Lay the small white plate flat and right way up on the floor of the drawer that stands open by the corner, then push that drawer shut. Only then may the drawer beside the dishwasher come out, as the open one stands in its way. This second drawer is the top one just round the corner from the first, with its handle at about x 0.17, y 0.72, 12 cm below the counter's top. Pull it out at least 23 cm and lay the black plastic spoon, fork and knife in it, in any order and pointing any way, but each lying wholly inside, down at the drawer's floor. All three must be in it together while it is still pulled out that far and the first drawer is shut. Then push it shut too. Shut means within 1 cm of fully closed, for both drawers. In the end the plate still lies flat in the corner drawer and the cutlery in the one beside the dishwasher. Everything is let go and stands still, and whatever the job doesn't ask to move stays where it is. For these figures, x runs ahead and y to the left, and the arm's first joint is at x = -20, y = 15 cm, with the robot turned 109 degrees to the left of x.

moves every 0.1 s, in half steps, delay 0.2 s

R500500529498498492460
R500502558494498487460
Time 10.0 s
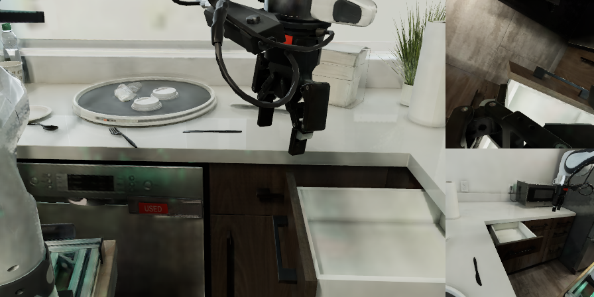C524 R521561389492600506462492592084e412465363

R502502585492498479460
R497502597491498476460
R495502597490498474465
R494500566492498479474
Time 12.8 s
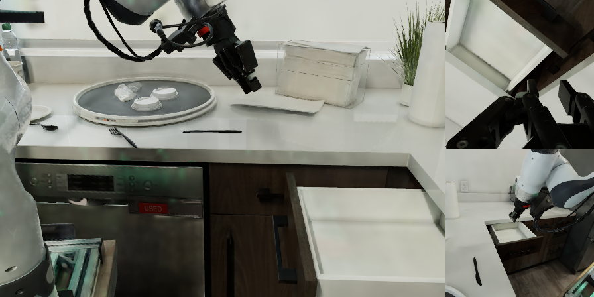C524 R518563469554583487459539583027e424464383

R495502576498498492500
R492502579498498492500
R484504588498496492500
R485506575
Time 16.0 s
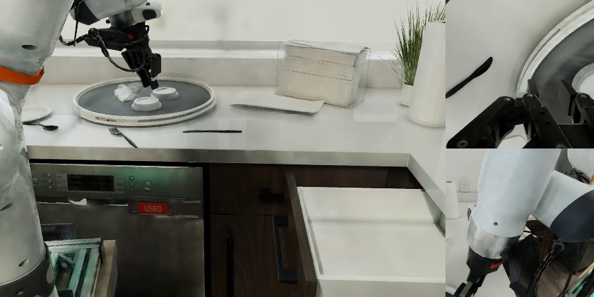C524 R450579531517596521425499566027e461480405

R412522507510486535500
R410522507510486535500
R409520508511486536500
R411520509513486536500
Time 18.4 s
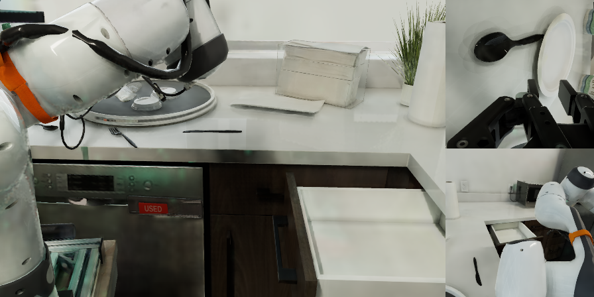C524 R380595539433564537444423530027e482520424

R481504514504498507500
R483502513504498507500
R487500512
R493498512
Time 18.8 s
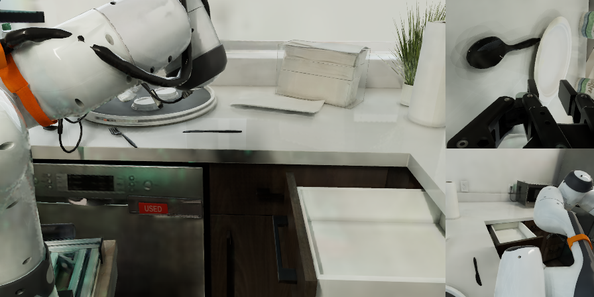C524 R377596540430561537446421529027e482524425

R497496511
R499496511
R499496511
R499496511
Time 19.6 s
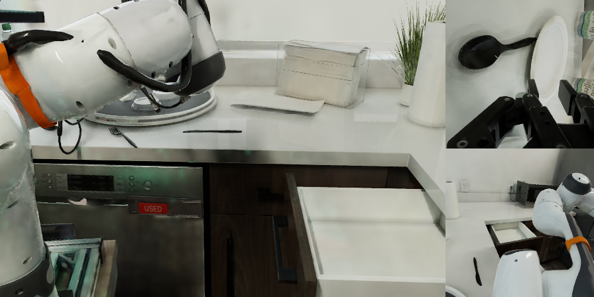C524 R376595541429560537447420528027e482526426

hold
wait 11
R494520500
R488536501
R484544503
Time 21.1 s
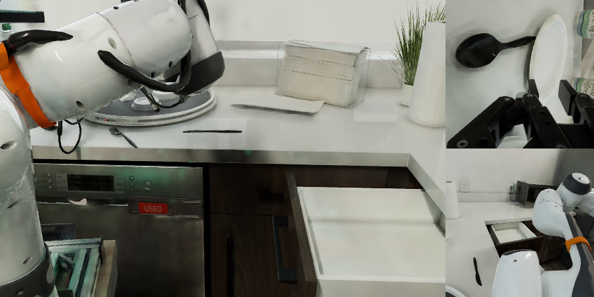C524 R376596542429560537447420528027e481526427

R481542506
R481534508
R484530511
R482526511
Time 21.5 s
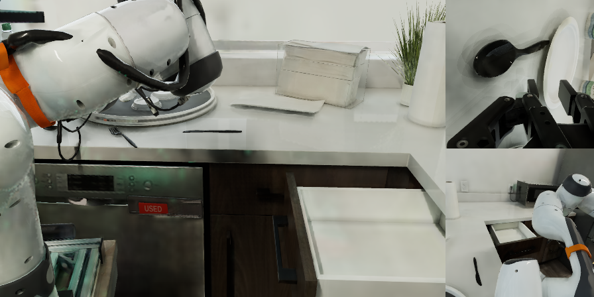C524 R375602541430561537446421528027e480527428

R481526512
R470520517
R462518519
R465518516
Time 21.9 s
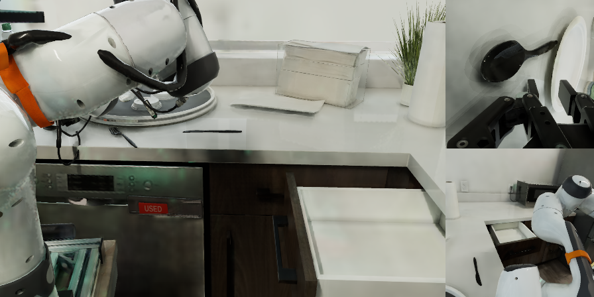C524 R374604542430561537446421528027e478528430

R463518517
R465518515
R468518513
R474518512
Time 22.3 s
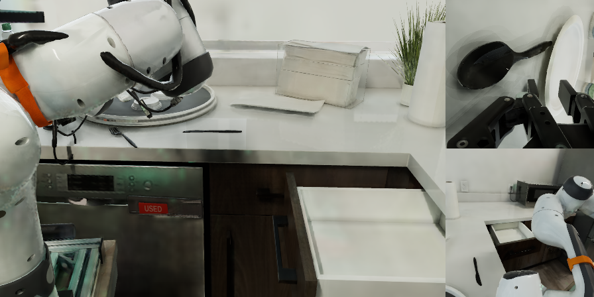C524 R370604544430561538446420527027e476528432

R476518509
R476518509
R474518510
R472518510
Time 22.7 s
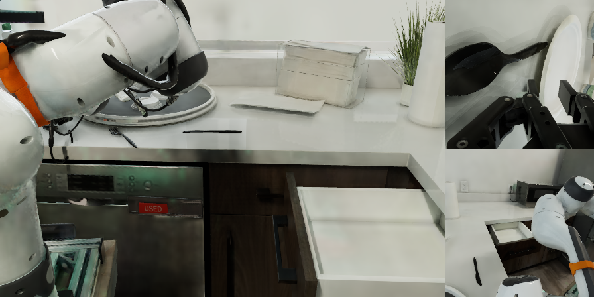C524 R368604546430561538446420527027e474528433

R476518509
R479518506
R485518504495502504500
R488518501495502504500
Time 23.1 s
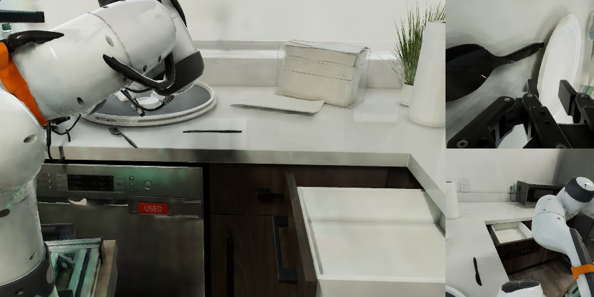C524 R366604547430560538445420526027e472529435

R490518501495502504500
R490518501
R489518499
R491518498
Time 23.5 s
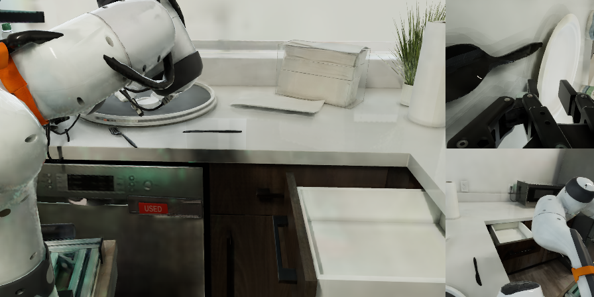C524 R366604547430560538446420527027e471529435

R493518496
R494518495
R496518495
R496518495
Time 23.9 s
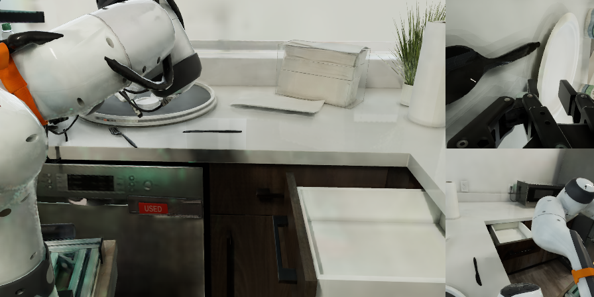C524 R365604548430560538447420528027e471530436

R494518495496498499473
R491520496498498499473
R491518496498498499474
R493512498498498501484
R505492496498498501493
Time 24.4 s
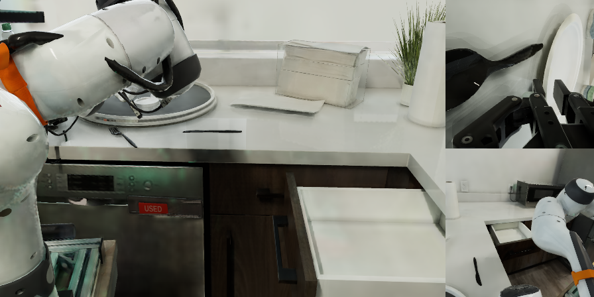C524 R364606548429560538447420528007e471530436

R514478492498498499493
R524466489498498499493
R532454487
R530454487
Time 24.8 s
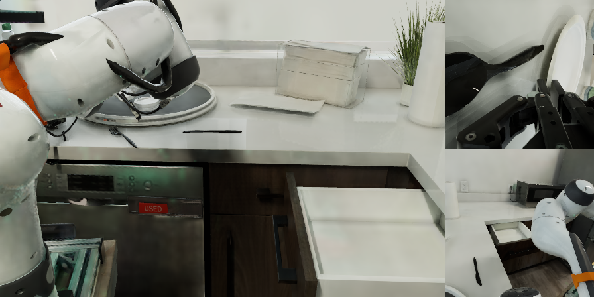C524 R364606548429560538447420528007e471531436

R523460485
R513468482
R508472479
R506478479
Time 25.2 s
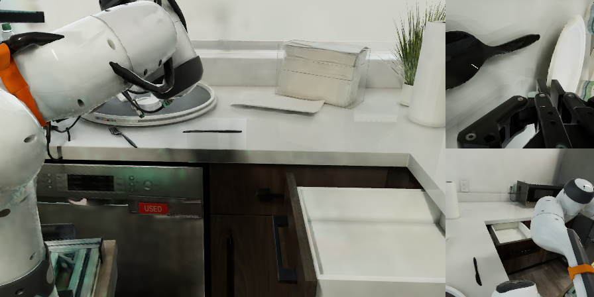C524 R367603549429560538448420529007e472529435

R508484485
R506492492
R503498497
hold
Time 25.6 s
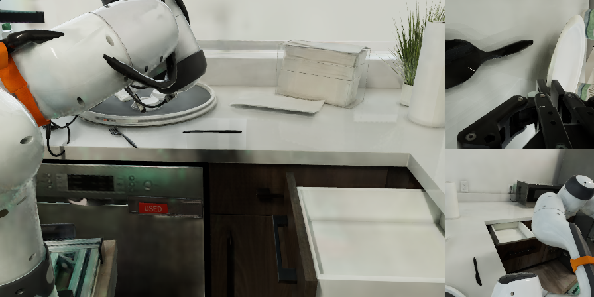C524 R368600546429561537447421529007e474527433

R497502505
R497502505
R499502504
R499502504
R497502505
R500502506
R500502506
R499502504
R497502505
R500502506
R500502506
R497502505
R497502503
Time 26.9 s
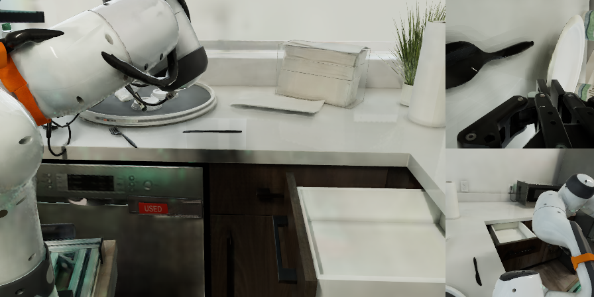C524 R368600546430561536446421529007e474526433

R497500503
R497500503
hold
hold
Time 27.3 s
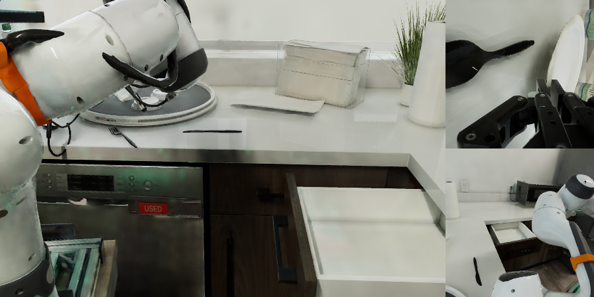C524 R368600546429561536447420529007e474527433

hold
hold
hold
hold
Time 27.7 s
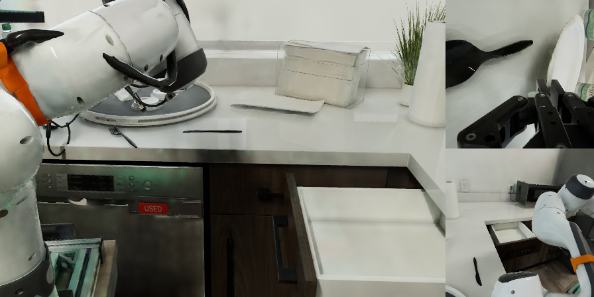C524 R368600546429561537447420529007e475527432

R526488488
R549476475
R574462468503502503493
R590452459504504505493
R596446451502506508493
R573456451502504506493
R567454458502506508493
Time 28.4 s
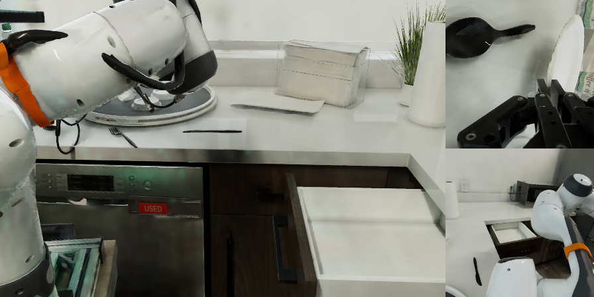C524 R379595546429558540450419530007e481526427

R565450466503508512493
R572442475504512515493
R560448478504510513493
R564446483505514517493
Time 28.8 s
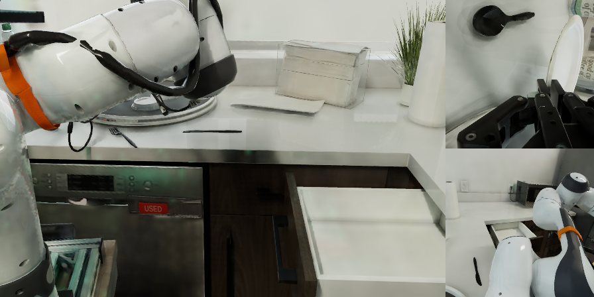C524 R390590544429554545456416532007e488525419

R565442487508516521493
R571436494509520524493
R556446492508514521493
R558442491509516522493
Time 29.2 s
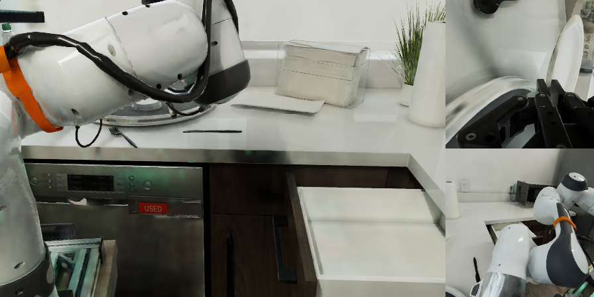C524 R400585544430550551464413534007e493526413

R563438494509518524493
R572432498510520526493
R558440493508516521493
R563438494511516522493
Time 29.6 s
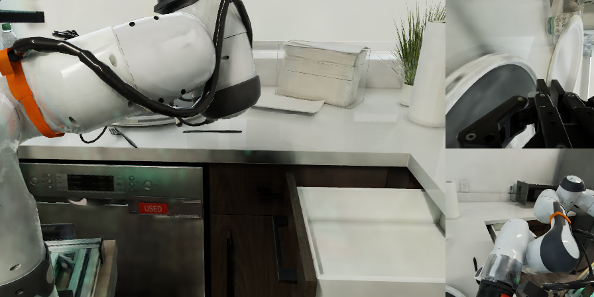C524 R412579546431540561478409535007e498529407

R565434495511518522493
R572430498512520526493
R559438495508516521493
R563438494509516522493
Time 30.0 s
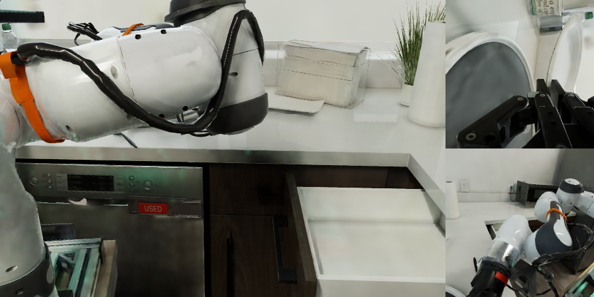C524 R422573548435532568490407534007e501533401

R569434494509518522493
R578428496511522524493
R565436494510518520493
R566438489508518521493
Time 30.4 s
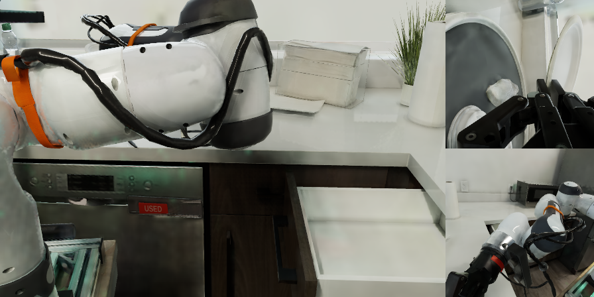C524 R432567549439524575502405532007e504537397

R571436487507520523493
R582432488507522525493
R569440486506518521493
R573442481506520521493
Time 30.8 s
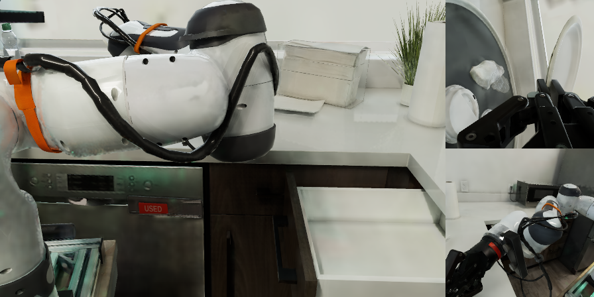C524 R443562550446517582514405529007e505540393

R578442475504522522493
R586438473504524522493
R571444473503518518493
R573448466501518516493
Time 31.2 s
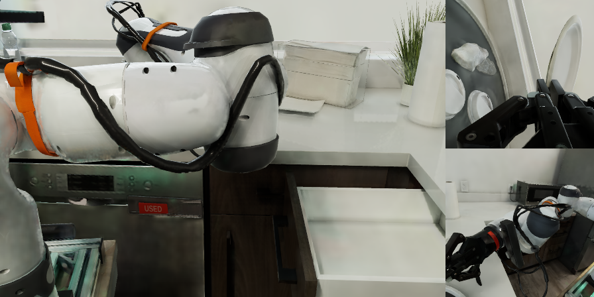C524 R455557550454511588525407525007e507541389

R579452462501520516493
R588452458499524517493
R569458459500520515493
R569464453497518511493
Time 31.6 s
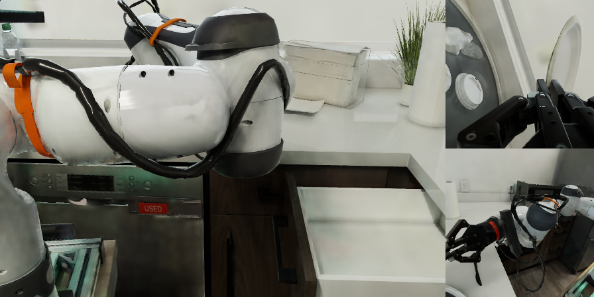C524 R467553548463508593535409522007e508541384

R572468446495520510493
R581470441493522510493
R565470445492518507493
R563476438489516505493
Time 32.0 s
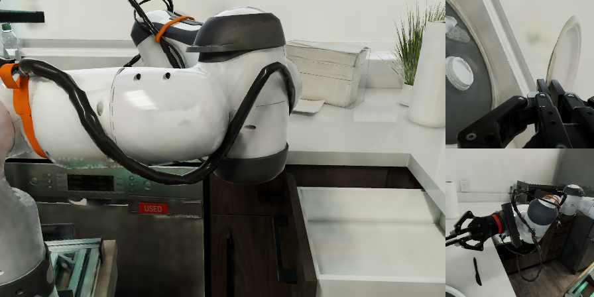C524 R476552544471506596542411519007e509540379

R564480433487516504493
R570486425487518504493
R558486433488516501493
R554492428486514502493
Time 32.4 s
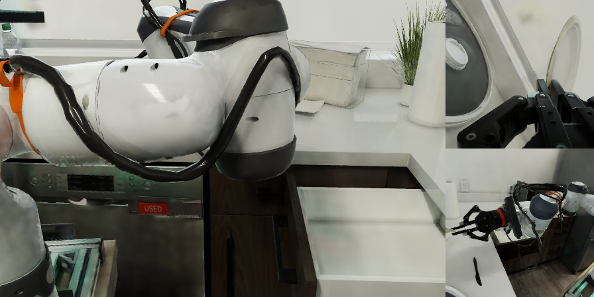C524 R487551538480509598547413518007e509535373

R553496424484514501493
R557498417482516501493
R545496426485514498493
R542500423483512499493
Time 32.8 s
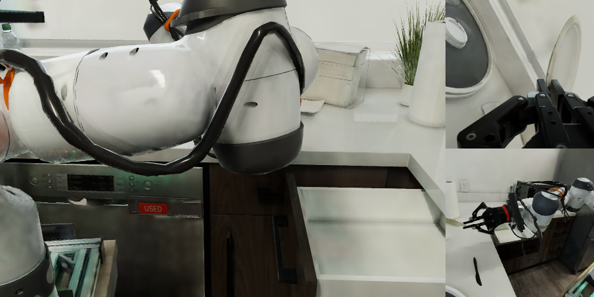C524 R498553529488515598550415519007e508527364

R539506420480512497493
R543512412480512497493
R534508423482510497493
R531512420480510497493
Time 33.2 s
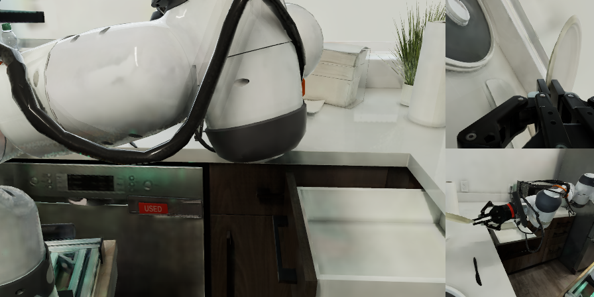C524 R507555520495521598551416521007e505520356

R530516418478508496493
R532520411476508497493
R524516424478506496493
R524518420478506496493
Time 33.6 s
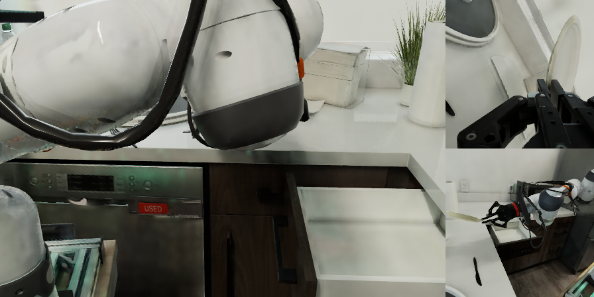C524 R514559510501528596551417524007e501514349

R524522418478506496493
R529526412476508497493
R522520425479506498493
R521520423479506498493
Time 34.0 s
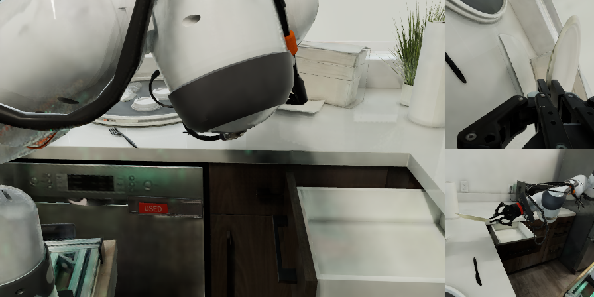C524 R520562501505535594550418527007e497508344

R523522420476506497493
R529526414474508497493
R520522427479508498493
R522524425477508499493
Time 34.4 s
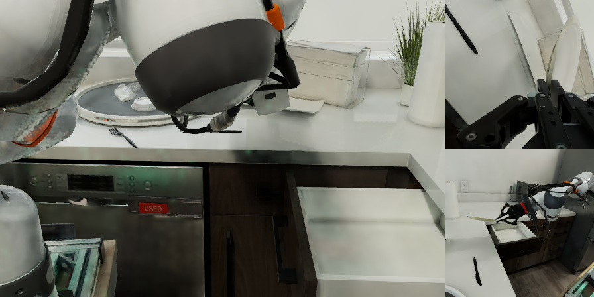C524 R527566490511543590550420532007e491502338

R521526423477508499493
R528528417474508497493
R520524427479506498493
R522524425477506499493
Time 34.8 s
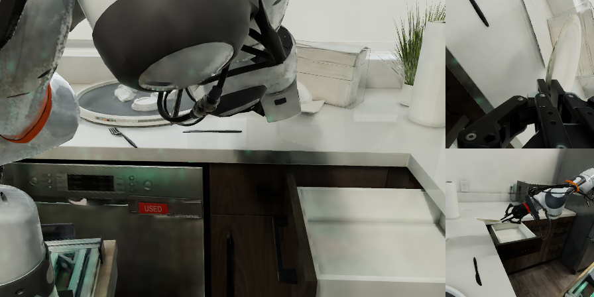C524 R533571480516549586550422536007e485496335

R524528424476508497493
R528530417476508497493
R519526430479508498493
R522530427477508499493
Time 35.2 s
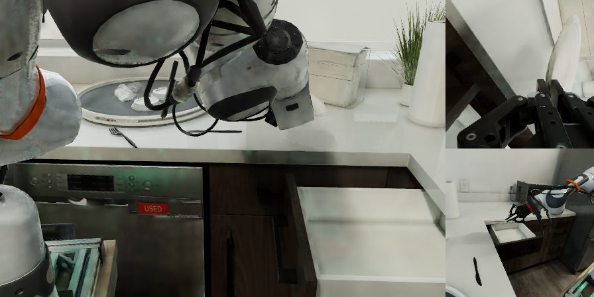C524 R539574470520556581551424540007e480492334

R526532424476508497493
R532538416474508497493
R524534426477506499493
R526534426476506497493
